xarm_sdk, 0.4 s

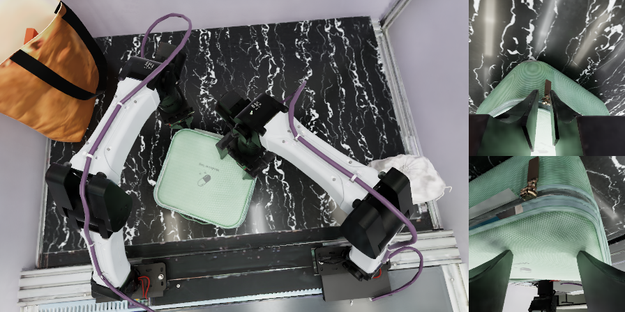R 275 -9 103, -7 9 -99, -75 -67 -1, 75. L 410 128 90, 12 0 -99, 35 -94 4, 14. Camera 146 3 768, 22 -2 -97, -9 -100 0
right.set_servo_cartesian([274.6, -9.4, 103.1, -179.5, 6.9, -48.2])
right.set_gripper_position(735)
left.set_servo_cartesian([409.9, 127.5, 90.5, 177.7, -6.3, 20.7])
left.set_gripper_position(140)

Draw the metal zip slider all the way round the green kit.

right.set_servo_cartesian([271.7, -23.4, 76.8, -184.1, 3.8, -49.2])
right.set_gripper_position(738)
left.set_servo_cartesian([399.8, 150.9, 77.5, 180.2, -0.6, 42.1])
left.set_gripper_position(141)
